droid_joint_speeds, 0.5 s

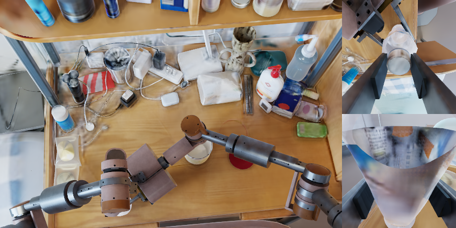R joints 134 -101 12 46 126 -59 79, 260 172 115, -49 84 -25, 86 50 0, 53. L joints -111 -93 165 -126 -24 139 7, 260 170 206, 3 13 -99, -99 13 -1, 29. Camera 37 39 1306, 36 -3 -93, -9 -100 0

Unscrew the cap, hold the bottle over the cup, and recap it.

[0.00, 0.00, 0.00, 0.00, 0.00, 0.00, -0.01, 0.00, 0.01, -0.02, 0.00, 0.01, 0.03, 0.02, 0.02, 0.41]
